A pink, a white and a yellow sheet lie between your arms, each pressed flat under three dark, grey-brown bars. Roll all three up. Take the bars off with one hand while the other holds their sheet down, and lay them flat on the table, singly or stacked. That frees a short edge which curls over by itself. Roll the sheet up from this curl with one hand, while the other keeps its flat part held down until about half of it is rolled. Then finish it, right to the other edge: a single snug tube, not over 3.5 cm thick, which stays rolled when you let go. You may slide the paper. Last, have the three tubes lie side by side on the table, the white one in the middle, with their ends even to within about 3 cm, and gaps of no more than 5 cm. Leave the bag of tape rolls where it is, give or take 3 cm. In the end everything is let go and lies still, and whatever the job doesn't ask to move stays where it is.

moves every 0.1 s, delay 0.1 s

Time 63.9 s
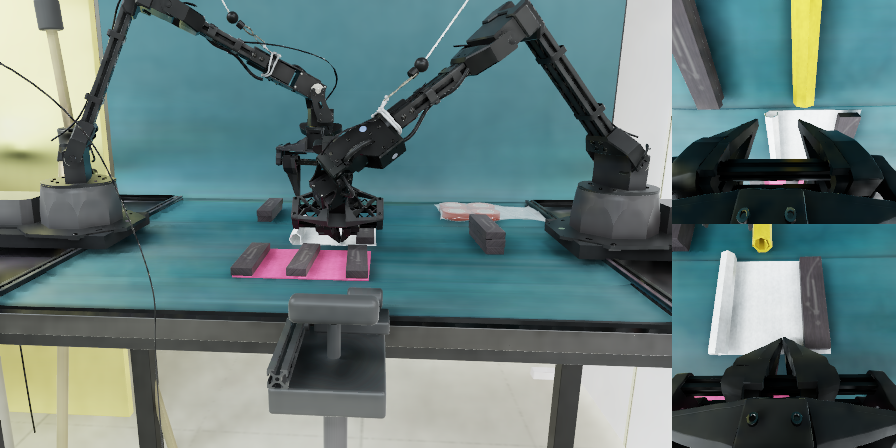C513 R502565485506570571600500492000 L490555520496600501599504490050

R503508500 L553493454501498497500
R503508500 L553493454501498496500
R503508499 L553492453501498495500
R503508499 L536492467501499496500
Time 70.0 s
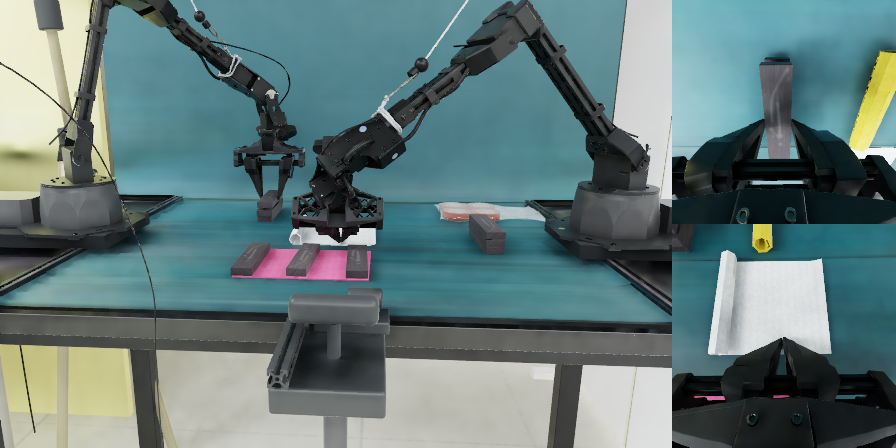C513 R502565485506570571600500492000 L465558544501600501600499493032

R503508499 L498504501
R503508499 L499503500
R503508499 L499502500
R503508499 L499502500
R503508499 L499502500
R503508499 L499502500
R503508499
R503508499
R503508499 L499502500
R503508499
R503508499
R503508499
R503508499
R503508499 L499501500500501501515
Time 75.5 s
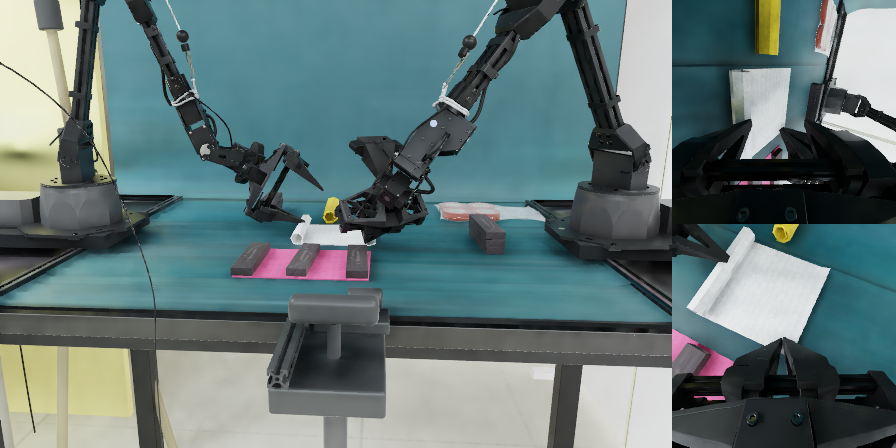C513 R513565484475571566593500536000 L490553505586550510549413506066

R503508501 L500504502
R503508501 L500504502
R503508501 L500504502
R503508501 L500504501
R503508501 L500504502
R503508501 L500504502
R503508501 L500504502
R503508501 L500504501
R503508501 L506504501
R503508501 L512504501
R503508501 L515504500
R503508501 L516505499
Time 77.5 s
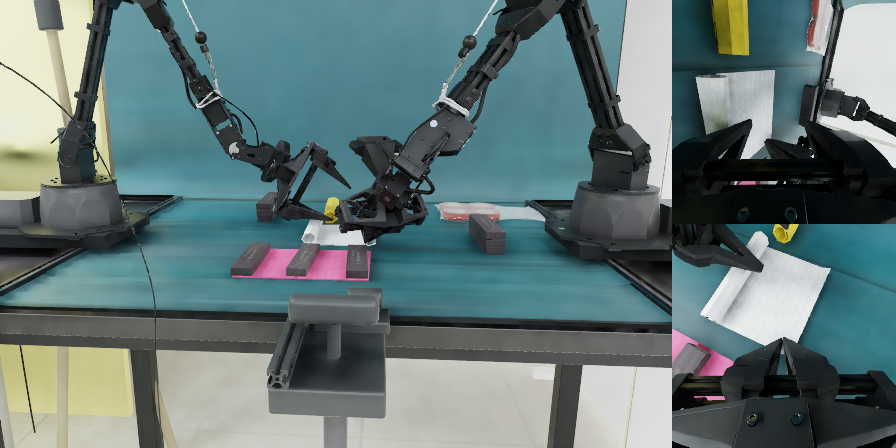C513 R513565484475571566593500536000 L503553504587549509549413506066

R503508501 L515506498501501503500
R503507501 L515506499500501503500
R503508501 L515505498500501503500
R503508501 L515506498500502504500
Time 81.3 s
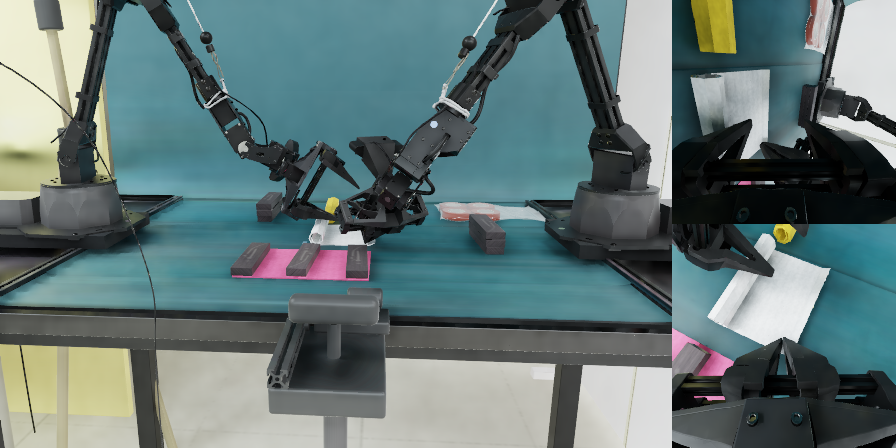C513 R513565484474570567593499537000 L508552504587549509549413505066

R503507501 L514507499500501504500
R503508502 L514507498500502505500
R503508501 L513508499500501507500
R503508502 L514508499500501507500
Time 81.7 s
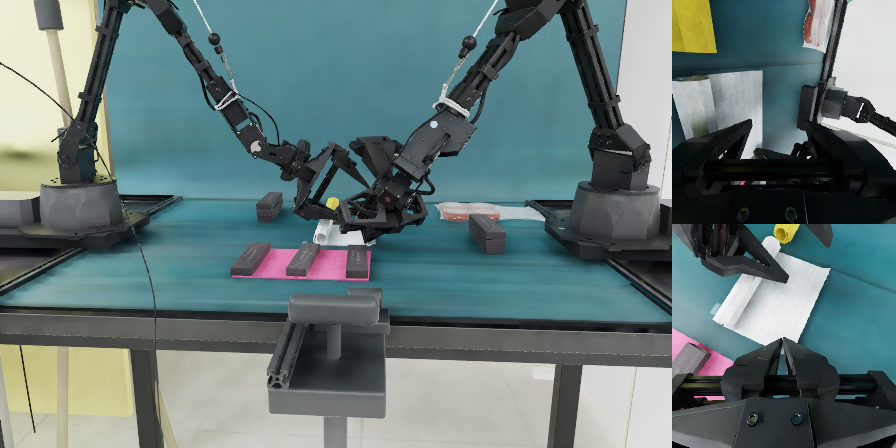C513 R513565484474570567593499537000 L513553504585551508551414505066

R503508501 L514508498500501507500
R503507501 L511495498500501505500
R503508502 L507482497500501503500
R503507501 L506471497
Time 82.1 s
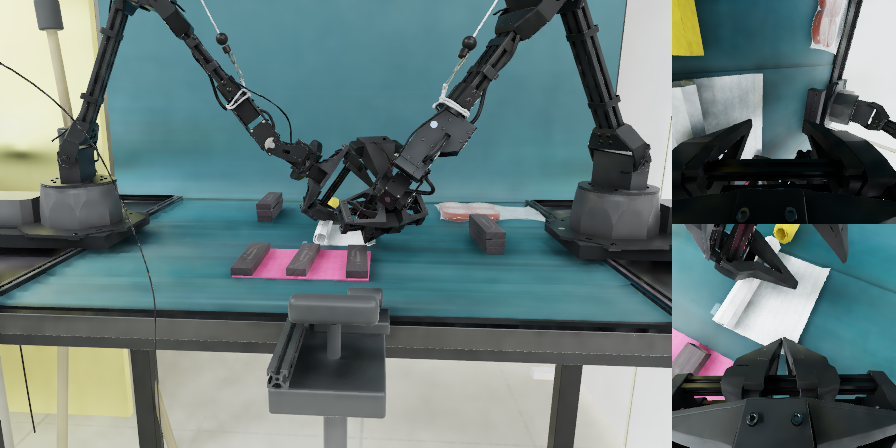C513 R513565484474570567593499537000 L516555504581558508558419505066

R503508501 L508460497
R503508501 L496464498501501496500
R503508501 L481474499501501496500
R503508501 L468485500501500497500
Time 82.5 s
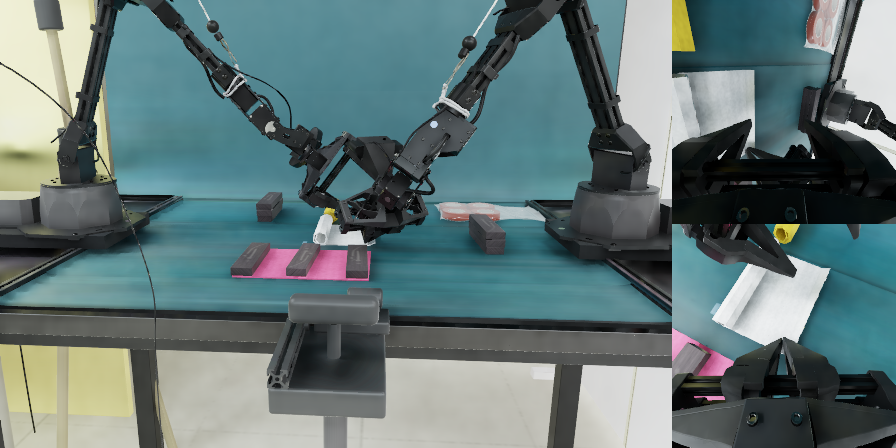C513 R513565484474570567593499537000 L513549503580560507560420505067

R503507501 L464489502501499497500
R503508501 L478495504501499497500
R503508501 L493502503
R503508501 L502507502
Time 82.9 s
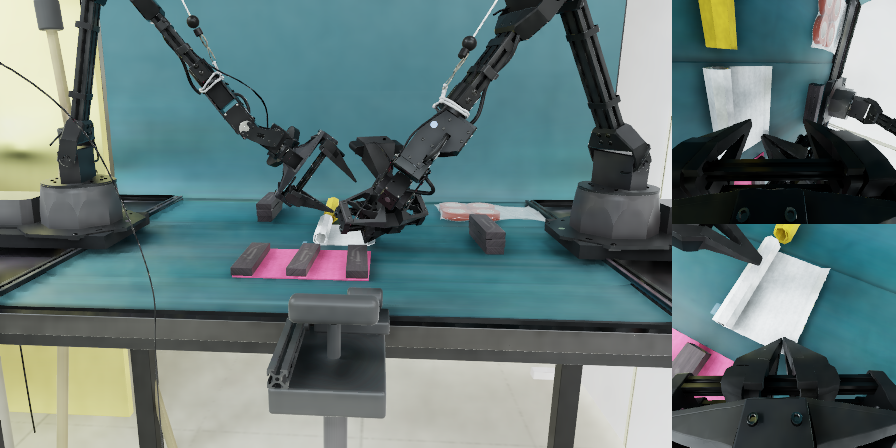C513 R513565484474570567593499537000 L504549503580559508558419506067

R503507501 L503513500
R503507501 L503514501
R503508501 L504515501
R503507501 L503508501
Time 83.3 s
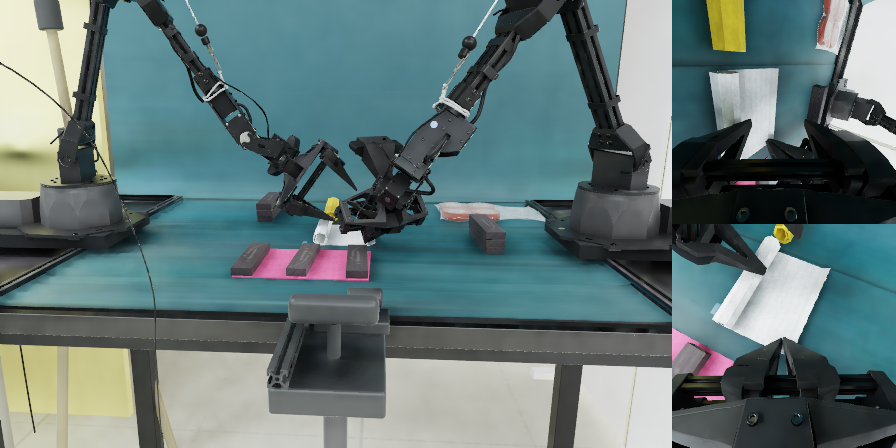C513 R513565484474570567593499537000 L505553504581558508557418506067

R503507501 L501505500
R502507501 L501505500
R503507501 L500505500
R503507501 L499506501
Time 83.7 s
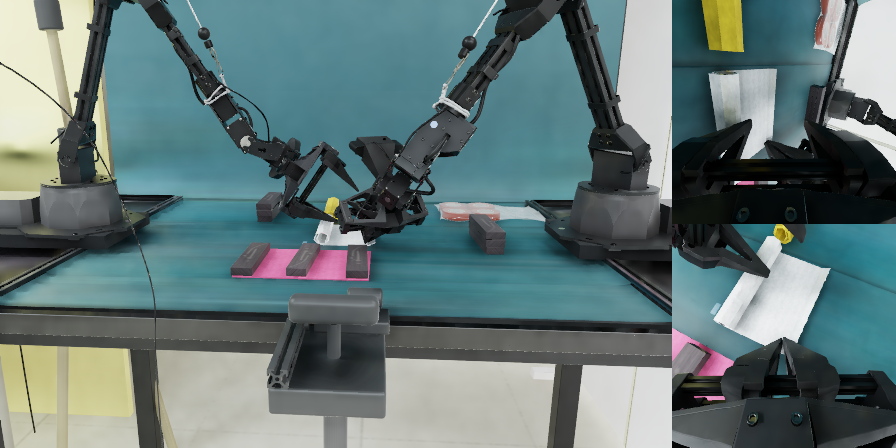C513 R513565484474570567593499537000 L506553504583556508555417506066

R502507501 L499505501
R503507501 L499505501
R503507501 L499505501
R503507501 L499505501
R503507501 L499505501
R503507501 L499505501
R503507501 L499505501
R503507501 L499505501
R503507501 L505505500
R502507501 L510505500501501500500
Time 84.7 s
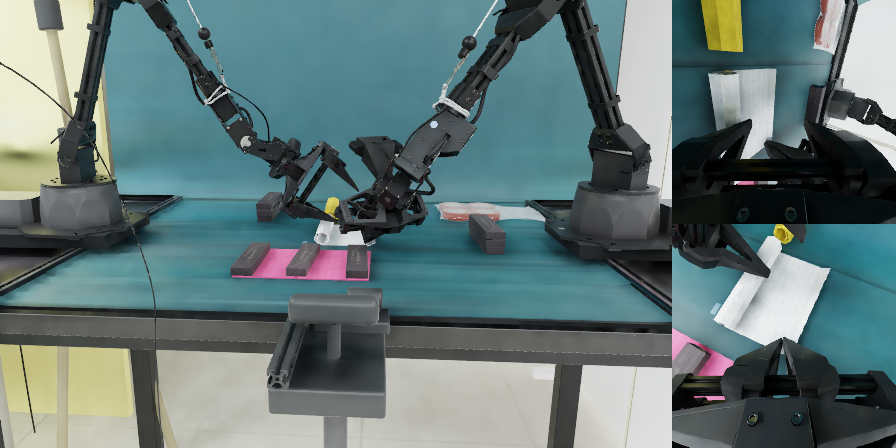C513 R513565484474570567593499537000 L506553504583555508555417506066

R503507501 L514505499
R503507501 L513507499
R502507501 L514507499501502503500
R502507501 L513508500501502505500
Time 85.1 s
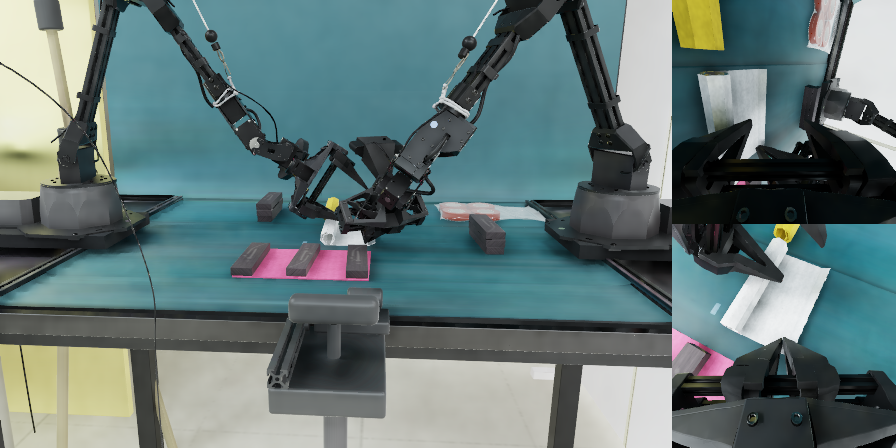C513 R513565484474570567593499537000 L511553503584554508554416506066

R503507501 L514507500501502504500
R503507501 L513508500500501504500
R503507501 L514507500500501503500
R503507501 L514507499
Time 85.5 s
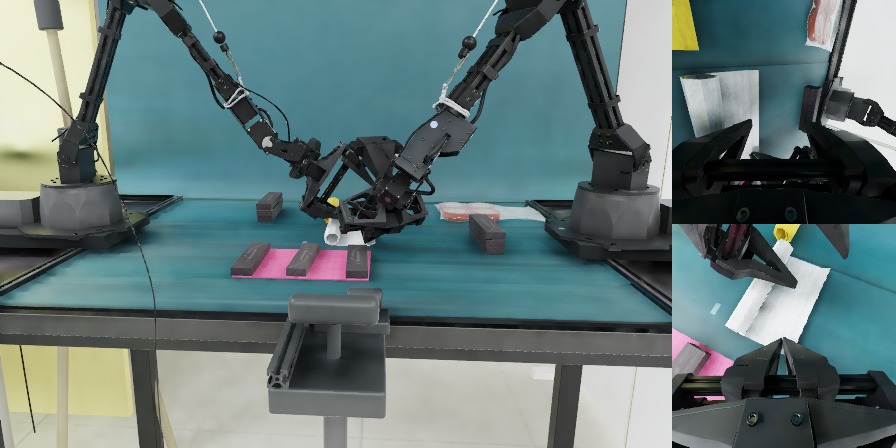C513 R513565484474570567593499537000 L517554503583556507556417504066

R503507501 L514506499
R503507501 L514506499
R503507501 L510494498
R503507501 L506482497
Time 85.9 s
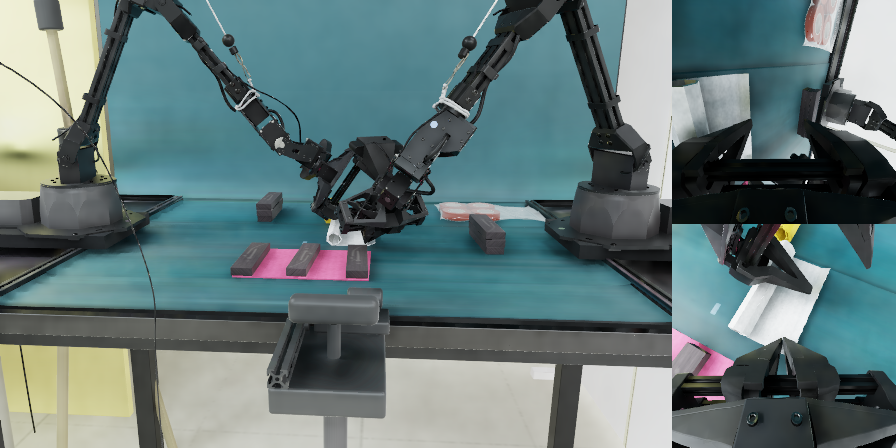C513 R513565484474570567593499537000 L521554503582557507556418505066

R503507501 L505471498
R503507501 L508460497
R503507501 L496464498502501496500
R503507501 L482471499502501495500
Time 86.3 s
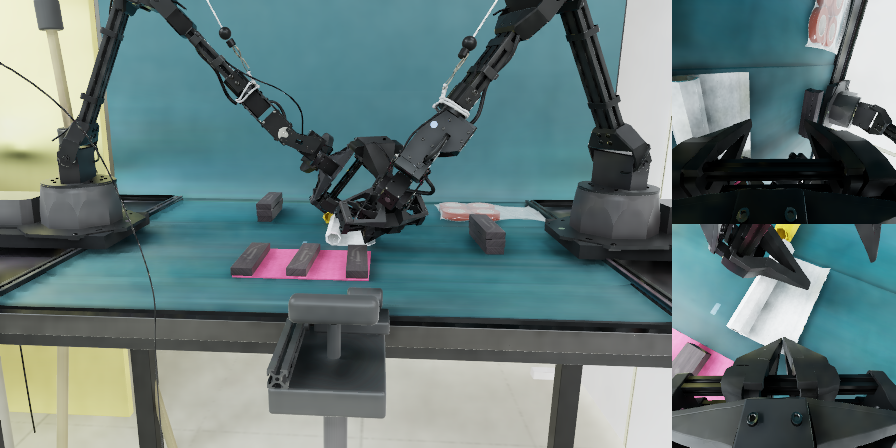C513 R513565484474570567593499537000 L520551503579561507561421506067

R503507501 L469482499501500496500
R503507501 L464488501
R503507501 L478495502
R502507501 L493501503
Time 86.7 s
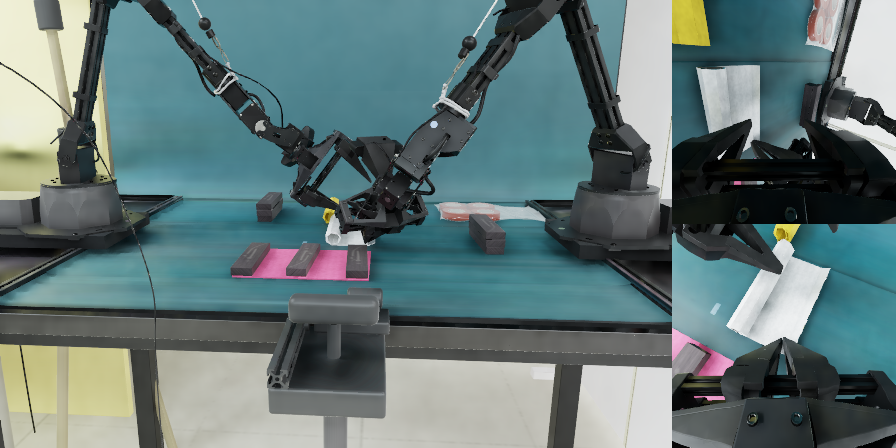C513 R513565484474570567593499537000 L509549503580559508559419505067

R503507501 L502506502
R503507501 L503511502
R503507501 L503514501
R503507501 L504514501
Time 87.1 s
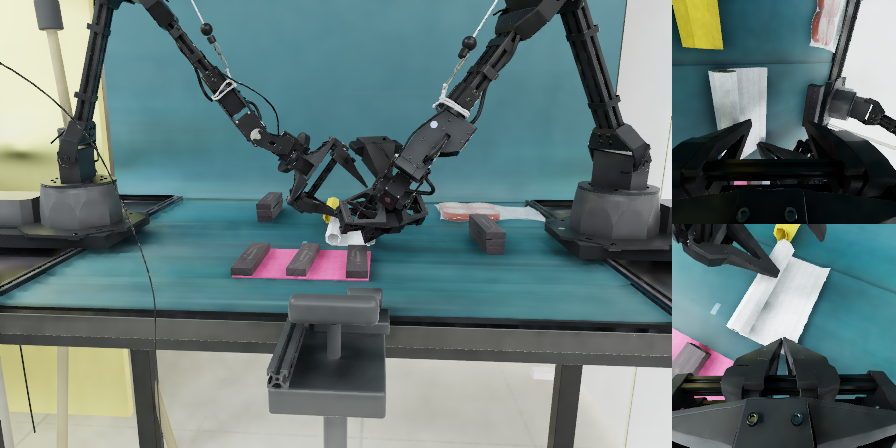C513 R513565484474570567593499537000 L510552503581558508558419505067

R503507501 L503507501
R503507501 L501506501
R503507501 L499506501
R503507501 L499506501
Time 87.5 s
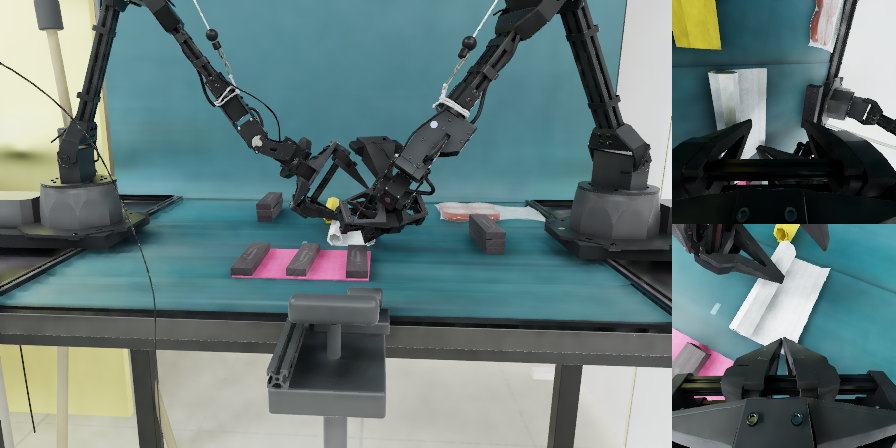C513 R513565484474570567593499537000 L511553503583555508555417505066

R503507501 L498506501
R503507501 L498507501500500503500
R503507501 L498506502
R503507501 L498506501
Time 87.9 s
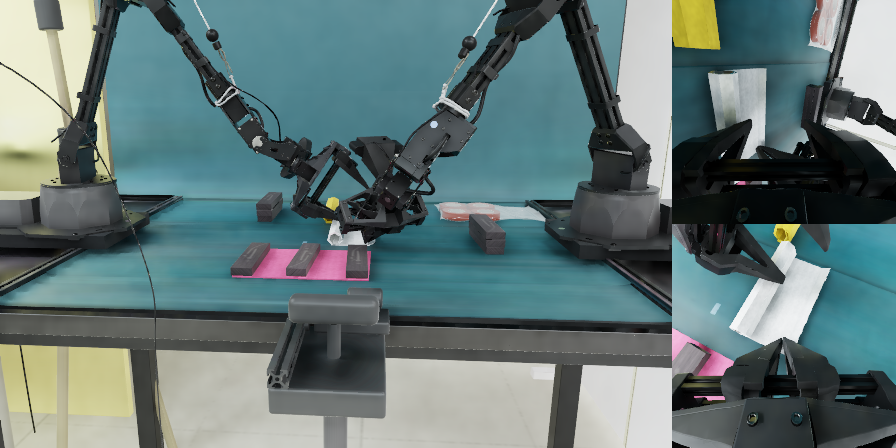C513 R513565484474570567593499537000 L511553503583555508555417505066

R503507501 L498506501
R503507501 L498506501
R503507501 L498506501
R502507501 L498506501
R502507501 L498506501
R503507501 L498506501
R503507501 L497506501501501503500
R503508501 L498506501
R503507501 L503506501
R503507501 L508506501
R503507501 L512506501
R503507501 L514506501
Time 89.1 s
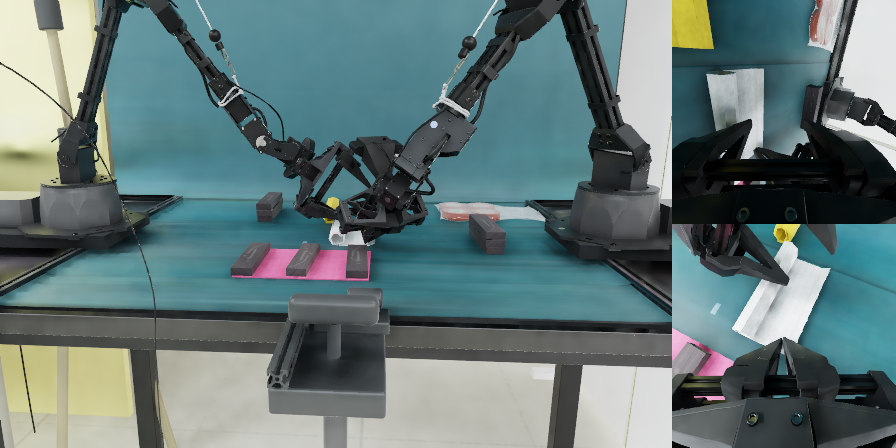C513 R513565484474570567593499537000 L513553503583556508555417505066

R503507501 L514506500
R503507501 L514506499
R503507501 L515506498501502502500
R503507501 L514507498501502503500
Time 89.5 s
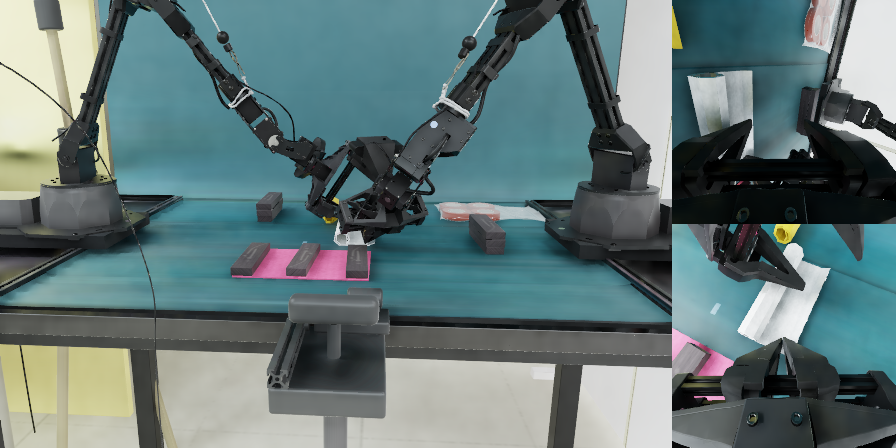C513 R513565484474570567593499537000 L519553503583555508555417505066

R502507501 L514507497500502503500
R503507501 L514506497501502503500
R503507501 L509495497
R503507501 L505484498
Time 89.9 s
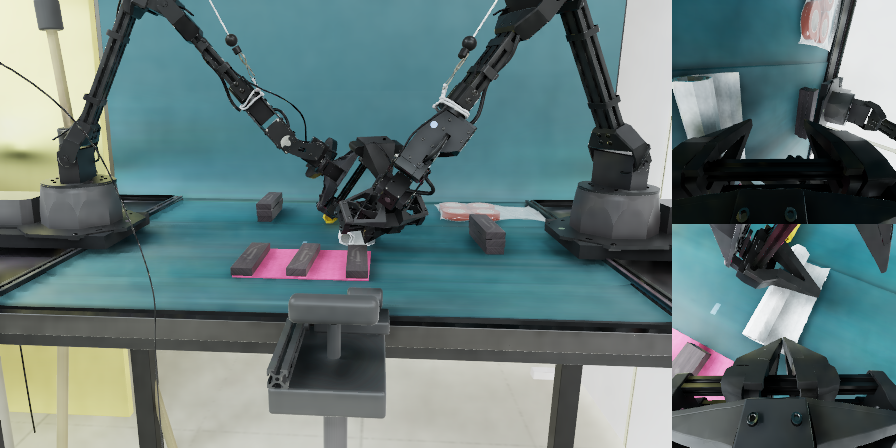C513 R513565484474570567593499537000 L524554503582557507556418504066

R503507501 L504473498
R503507501 L507462498
R503507501 L496465499500501496500
R503507501 L484472499501501495500
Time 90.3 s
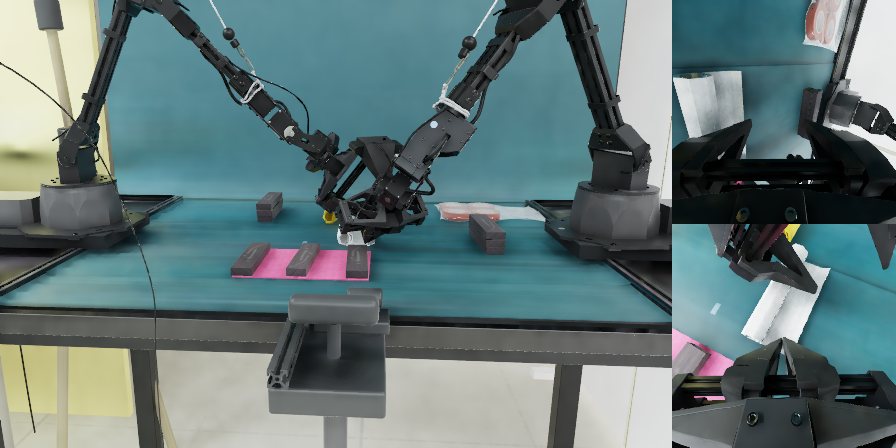C513 R513565484474570567593499537000 L523551502579561507561421505067

R503507501 L473482500501501496500
R503507501 L469486502501500497500
R503508501 L482493503501500497500
R503507501 L495500503
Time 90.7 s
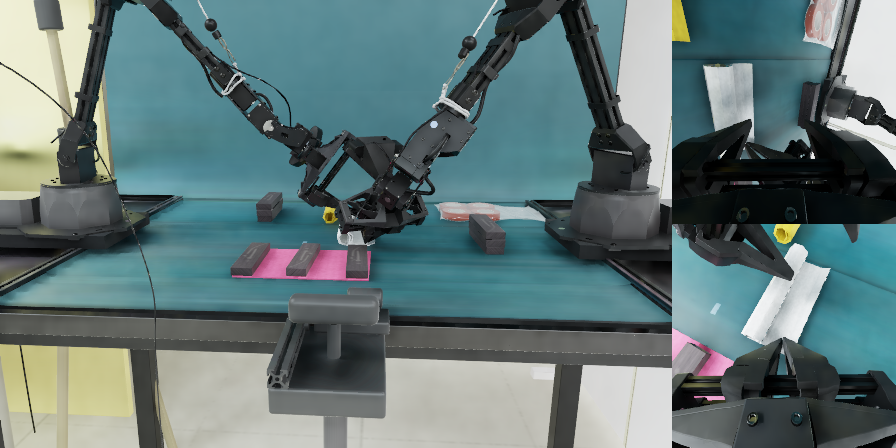C513 R513565484474570567593499537000 L514549502580560506560420505067

R503507501 L502505502
R503507501 L503511501
R503507501 L504514501
R503507501 L504514501
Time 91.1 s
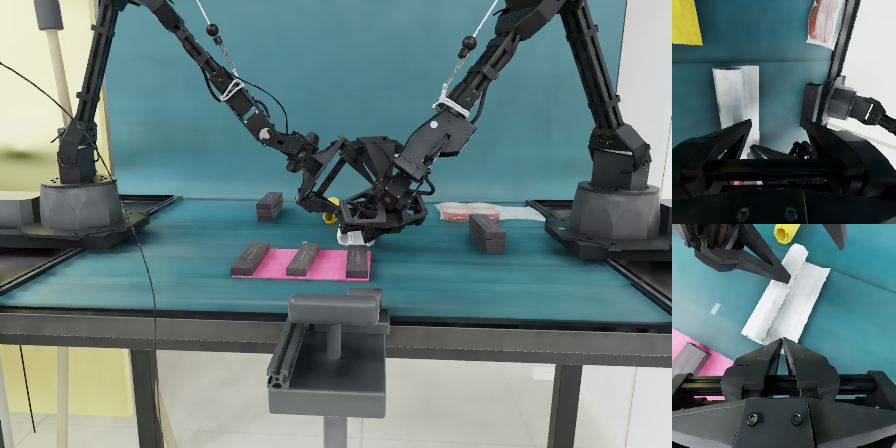C513 R513565484474570567593499537000 L514552502581558506558419505067

R503507501 L504507501
R503507501 L502505500
R503507501 L500505500
R503507501 L500505500
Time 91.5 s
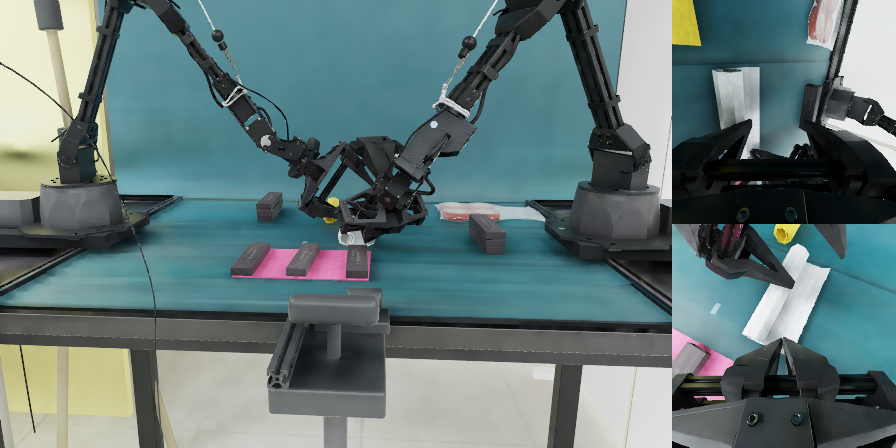C513 R513565484474570567593499537000 L515553502583556507556417505066

R503507501 L499505501
R503507501 L499505501
R503507501 L499505501
R503507501 L499505501
R503507501 L500505500
R503507501 L500505500
R503507501 L499505501
R503507501 L499506501
R503507501 L499506501
R503507501 L503506501
R503507501 L508507501
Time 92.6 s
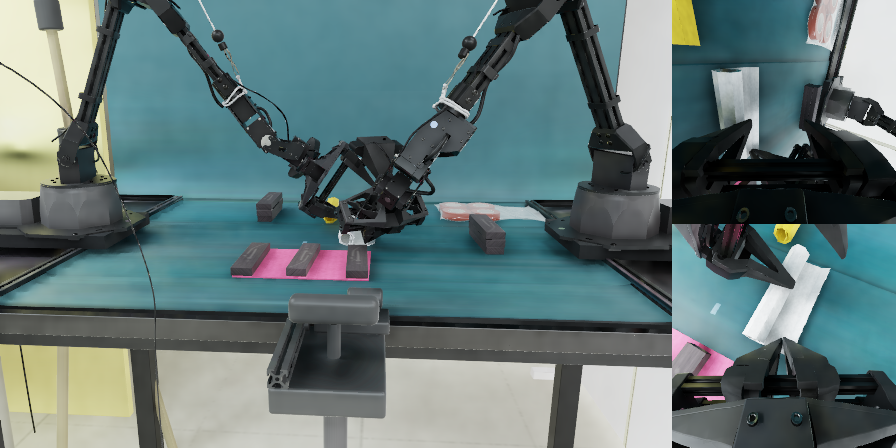C513 R513565484474570567593499537000 L515553502583556507555417505066

R503507501 L511506500
R503507501 L511507500501501503500
R503496501 L506508500501501503500
R503485501 L501507500501501503500
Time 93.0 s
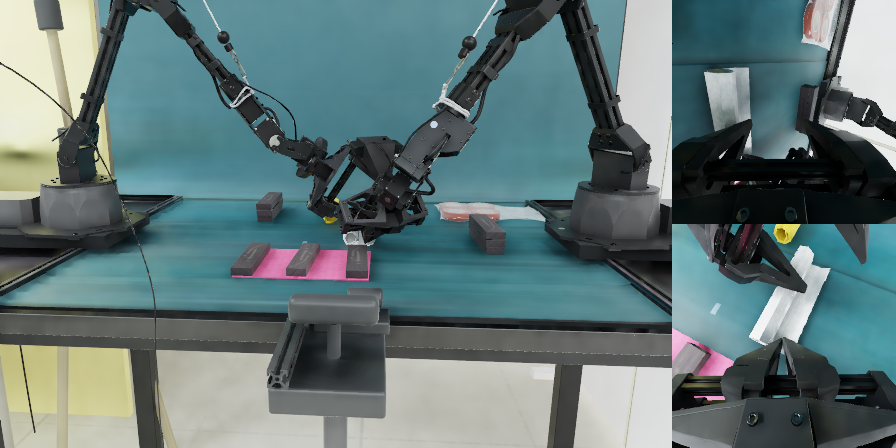C513 R513565484474570567593499537000 L519553502583555507555417505066

R509487503500494500500 L498508501501501503500
R514490507503487503500 L497507501501501503500
R516493508505481505500 L497507501501501503500
R517494508506479505500 L497508500501501503500
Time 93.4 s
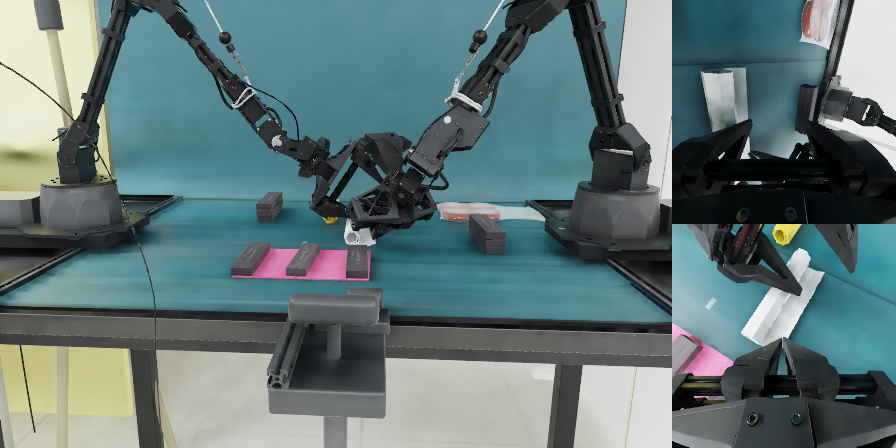C513 R518564485466569564588498548000 L520553502583555506555416504066

R509500504504486503500 L497508500501500503500
R501505502502493501500 L497508501501500503500
R497508502 L502507499501501501500
R497512503 L508505498501502499500
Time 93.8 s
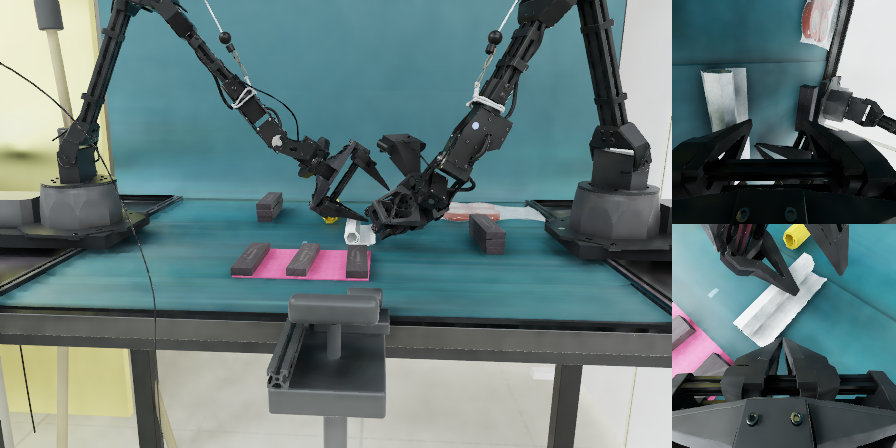C513 R520564486457566561581499558000 L520553502583555507555416505066

R499510504 L512505497501502499500
R499507503 L514503497501502498500
R500506502 L514504497
R501506502 L515505497501501499500
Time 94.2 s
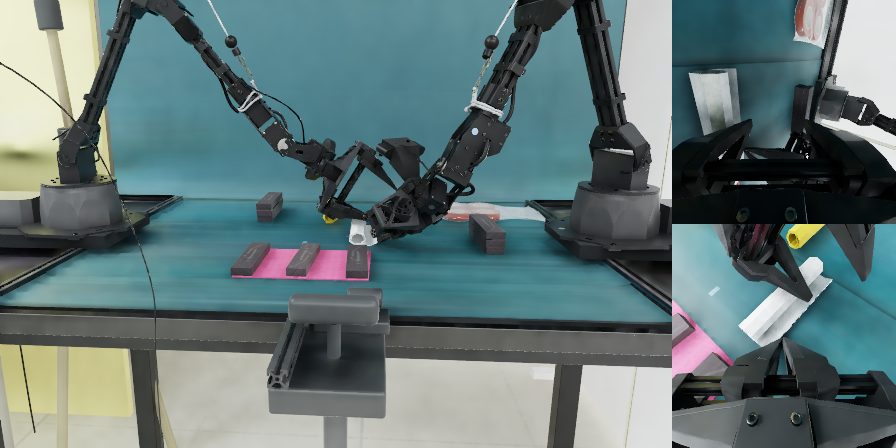C513 R520565486455565562580499559000 L524552502585552506551414504066

R501506502 L515504497
R501506502 L514506497
R501506502 L514507497501502503500
R501506502 L515506497501502503500
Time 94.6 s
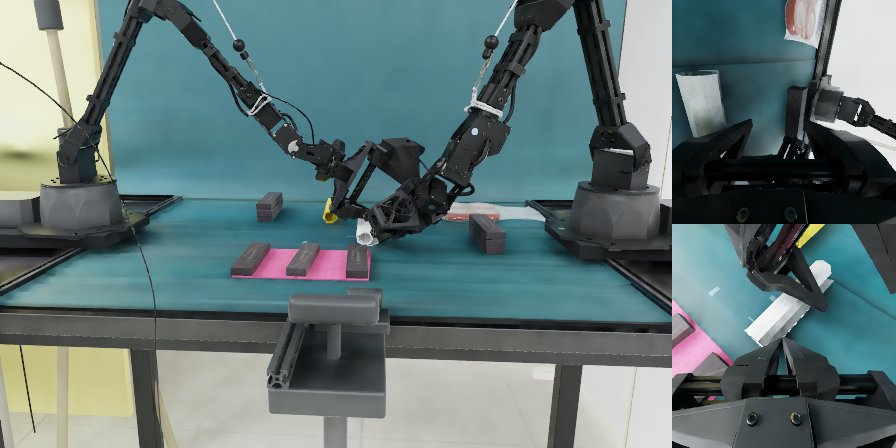C513 R520565486455565562580499559000 L530552501587549506549413504066

R501506502 L510495498501501503500
R501506502 L505484498
R501506502 L504473497
R501506502 L506462497
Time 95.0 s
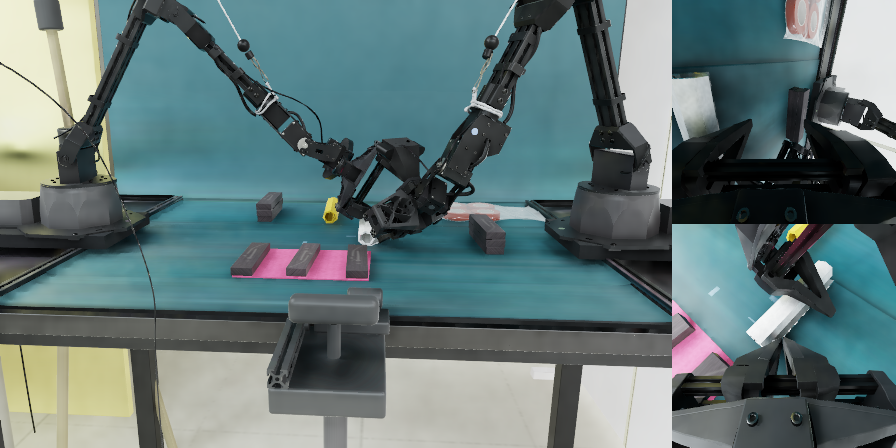C513 R520565486455565562580499559000 L532553501584554506554416503066

R501506502 L494464498501501496500
R501506502 L480470499501501495500
R501506502 L467481499501500496500
R501506502 L462487502501500496500
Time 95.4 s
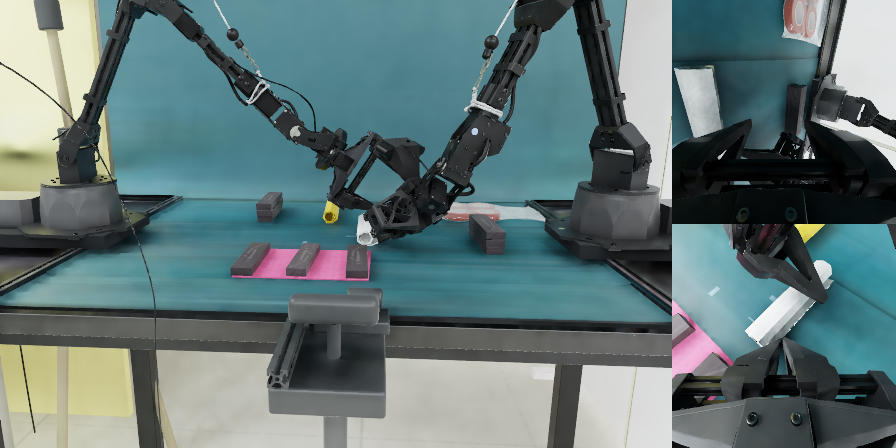C513 R520565486455565562580499559000 L525548500583555506555416504067

R501506502 L478492502501500496500
R501506502 L493498503501500497500
R501506502 L502503502
R501506502 L504508501
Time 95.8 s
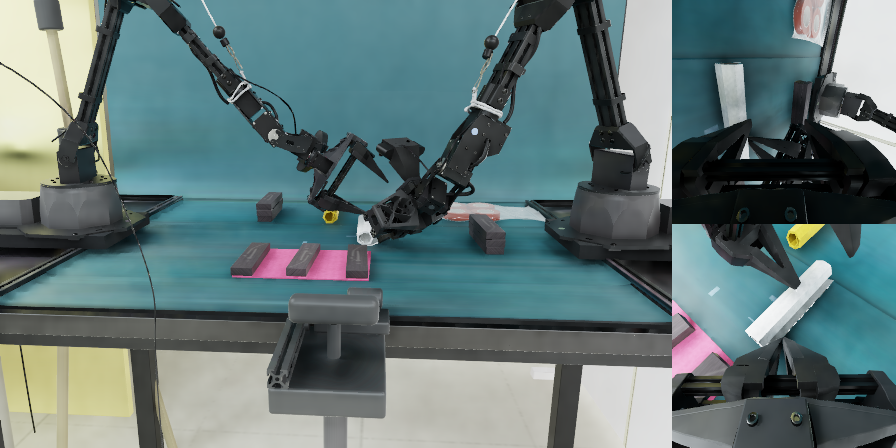C513 R520565486455565562580499559000 L520549501585553506553415503067

R501506502 L504512501
R501506502 L505511501
R501506502 L505506501
R501506502 L502505501
